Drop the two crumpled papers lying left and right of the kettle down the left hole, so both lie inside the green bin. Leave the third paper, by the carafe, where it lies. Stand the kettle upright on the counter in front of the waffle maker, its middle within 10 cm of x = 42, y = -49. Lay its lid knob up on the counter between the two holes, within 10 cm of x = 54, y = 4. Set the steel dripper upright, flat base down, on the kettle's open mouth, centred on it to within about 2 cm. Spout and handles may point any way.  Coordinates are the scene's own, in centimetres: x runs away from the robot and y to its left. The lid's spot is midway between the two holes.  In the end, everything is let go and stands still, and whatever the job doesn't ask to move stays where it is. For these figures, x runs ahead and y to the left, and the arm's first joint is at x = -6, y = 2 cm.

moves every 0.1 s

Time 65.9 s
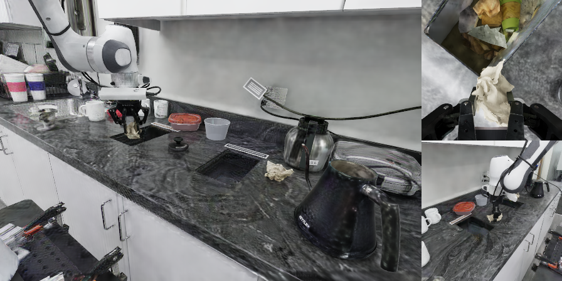C521 R431570436503600508599496514042e408435340

R494506540501509499490
R495506542501511498490
R495506548501512498490
R495505537501510498490
R495506538500510498490
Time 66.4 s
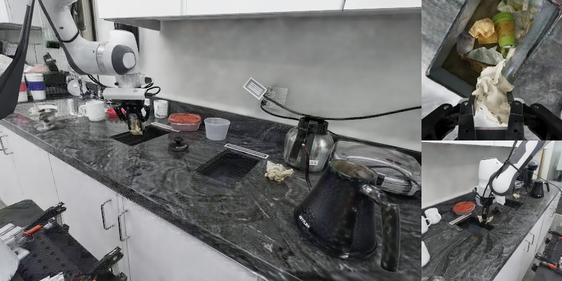C521 R430572453504599511600496501042e410441351

R497506537500510498490
R498505537500510498490
R498504531500509498490
R499505526499508498490
R499505521498506498490
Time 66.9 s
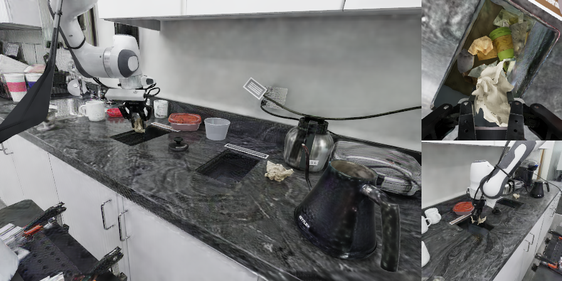C521 R429574465505599514600496491042e411446358

R499504517498505498490
R499503514498505498490
R499503510498504498490
R499504506497503498490
R499506502497503498490
